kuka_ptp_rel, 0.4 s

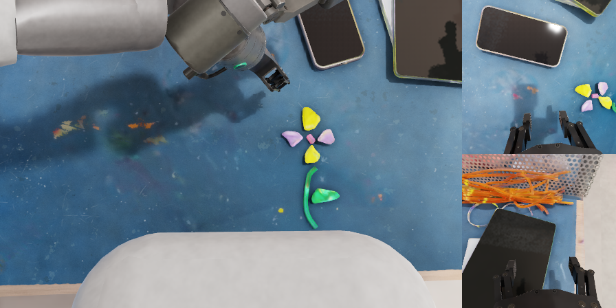R joints -5 16 23 -115 -9 54 48, 474 -324 112, 79 23 -57, 27 -96 -1, 72. L joints -106 22 118 -107 -133 43 31, 361 3 86, 15 -21 -97, -81 -59 0, 39. Camera 125 10 858, 15 5 -99, 2 -100 -4

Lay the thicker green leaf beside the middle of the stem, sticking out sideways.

END
